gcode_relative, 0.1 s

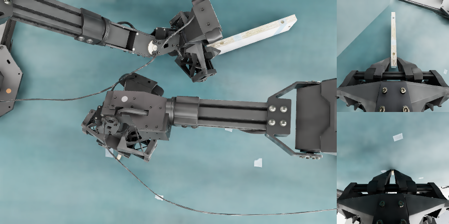R -89 111 13, -26 5 -96, -26 -97 2, 6. L 174 -61 37, 38 -68 -63, -87 -49 1, 15. Camera -120 -5 703, 19 4 -98, 17 -99 -1

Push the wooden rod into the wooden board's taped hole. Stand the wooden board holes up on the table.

T1 G91 G1 X-1.3 Y-2.6 Z5.6 A0.7 B-0.5 C0.7 S0.0
T2 G91 G1 X0.0 Y0.0 Z0.0 A0.0 B0.0 C0.0 S0.0
